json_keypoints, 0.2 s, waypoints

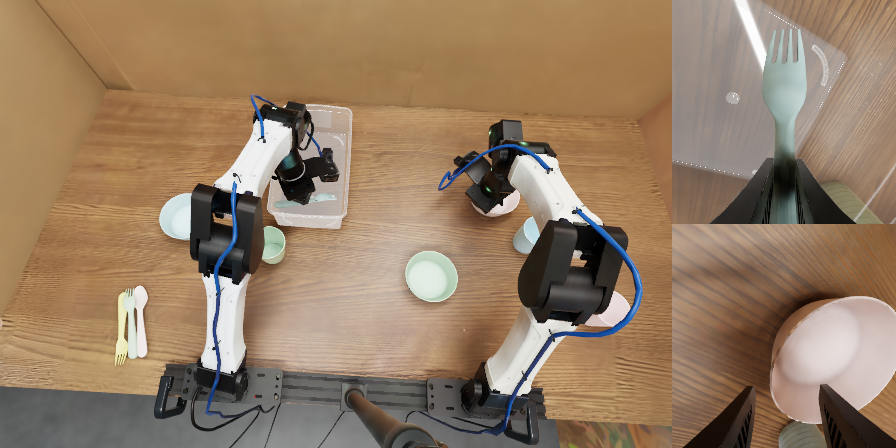R 443 -293 74, 17 -16 -97, 63 -74 23, 43. L 410 141 78, -15 -17 -97, -89 -41 21, 14. Camera 29 50 862, 38 1 -92, 6 -100 1
{"right": {"points": [422.0, -273.9, 190.7, 422.8, -269.7, 66.8, 462.4, -316.0, 81.3]}, "left": {"points": [428.0, 161.3, 194.9, 395.3, 133.7, 81.5, 425.6, 147.7, 74.5]}}

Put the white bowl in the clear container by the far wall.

{"right": {"points": [419.0, -273.8, 156.5, 413.2, -269.5, 32.8, 453.4, -315.7, 45.0]}, "left": {"points": [434.3, 154.7, 165.6, 402.5, 132.2, 51.6, 420.1, 140.5, 46.8]}}
